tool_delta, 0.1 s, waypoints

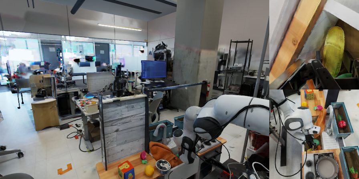R 434 790 947, 40 86 33, -40 49 -78, 43. Camera 886, 0 22 97, 100 0 0

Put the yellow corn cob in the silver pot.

R501502499500500500457
